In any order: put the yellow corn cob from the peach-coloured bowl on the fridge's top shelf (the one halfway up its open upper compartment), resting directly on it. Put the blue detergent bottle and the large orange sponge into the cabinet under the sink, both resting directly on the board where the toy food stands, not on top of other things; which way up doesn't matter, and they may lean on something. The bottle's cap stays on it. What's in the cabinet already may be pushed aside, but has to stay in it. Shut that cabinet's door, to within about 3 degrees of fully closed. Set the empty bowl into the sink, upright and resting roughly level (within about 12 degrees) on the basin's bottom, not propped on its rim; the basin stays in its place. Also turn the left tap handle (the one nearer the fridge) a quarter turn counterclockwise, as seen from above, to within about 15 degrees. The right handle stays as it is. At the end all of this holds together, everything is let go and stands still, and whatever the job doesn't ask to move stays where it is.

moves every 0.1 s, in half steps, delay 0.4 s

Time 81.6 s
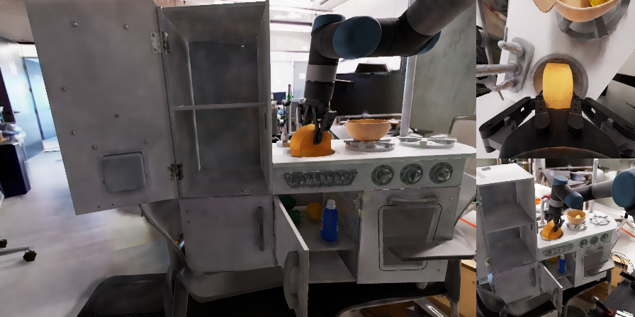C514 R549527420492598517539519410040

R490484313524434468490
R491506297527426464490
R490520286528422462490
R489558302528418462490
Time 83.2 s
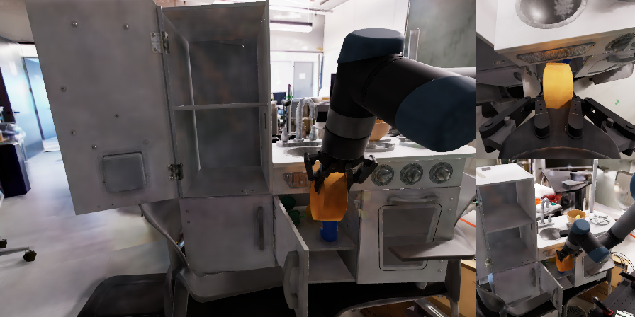C514 R545553371502589545599505487040

R492568569530488498490
R494542547522494500490
R496522529513496500490
R497510517507498501490
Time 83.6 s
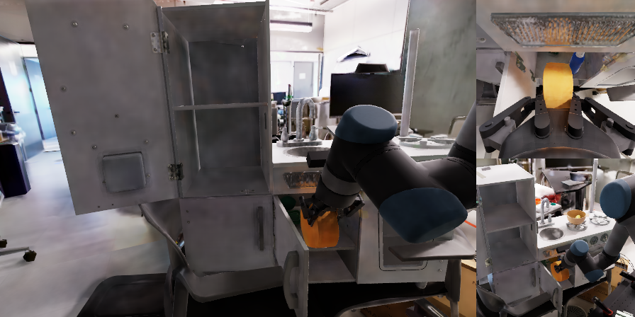C514 R543574379499582557600501501040

R500504509
R500500504
hold
hold
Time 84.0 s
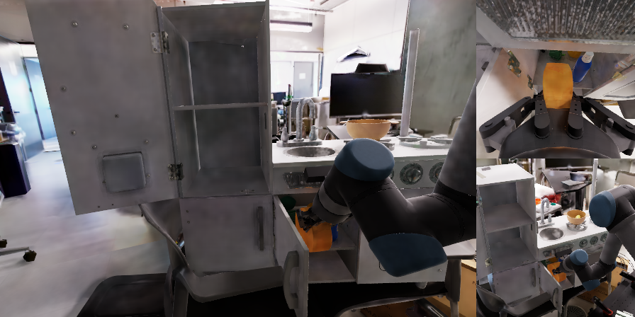C514 R543581385497576565600500505040

hold
hold
hold
hold
